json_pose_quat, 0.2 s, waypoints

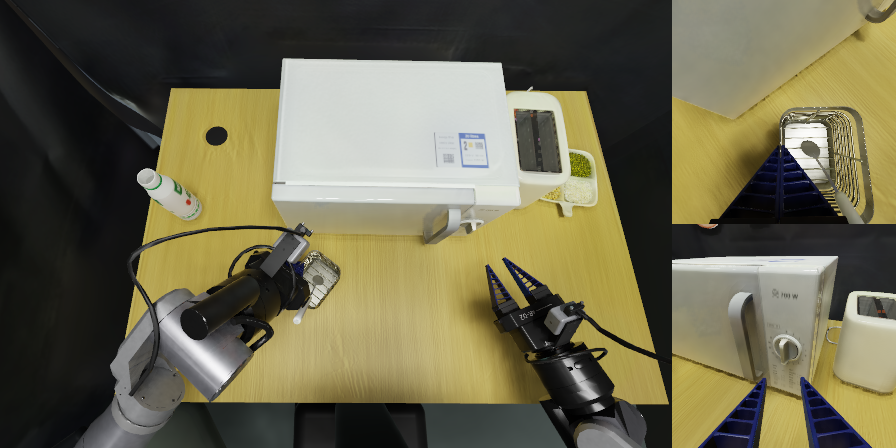R 386 -241 163, 92 36 -14, 36 -93 0, 35. L 393 137 134, 47 -36 -81, -61 -79 0, 2. Camera 296 70 750, 28 0 -96, 0 -100 0
{"right": {"position": [0.386, -0.241, 0.163], "rotation": [0.121, -0.743, -0.140, -0.643], "gripper": 0.035}, "left": {"position": [0.393, 0.137, 0.134], "rotation": [0.100, 0.899, -0.307, 0.296], "gripper": 0.002}}

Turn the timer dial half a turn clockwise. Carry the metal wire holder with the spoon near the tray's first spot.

{"right": {"position": [0.377, -0.256, 0.180], "rotation": [0.161, -0.747, -0.223, -0.605], "gripper": 0.036}, "left": {"position": [0.385, 0.078, 0.131], "rotation": [0.132, 0.863, -0.399, 0.280], "gripper": 0.000}}
